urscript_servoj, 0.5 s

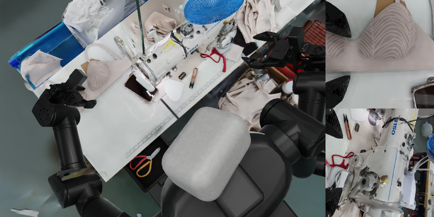R joints 31 -7 -60 -140 -2 43 77, 271 -445 193, 77 29 -57, 36 -93 1, 92. L joints -47 24 -41 -61 -24 23 -77, 556 166 8, 3 -37 -93, -100 -10 0, 74. Camera 156 56 1075, 14 -11 -99, -61 -79 0
servoj([0.5400, -0.1141, -1.0534, -2.4422, -0.0272, 0.7484, 1.3487]) # right
rq_move(0) # right
servoj([-0.8171, 0.4139, -0.7126, -1.0662, -0.4179, 0.4101, -1.3452]) # left
rq_move(51) # left

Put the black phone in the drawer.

servoj([-0.7244, 0.4967, -0.6451, -1.4444, -0.4259, 0.6695, -1.4148]) # left
rq_move(50) # left
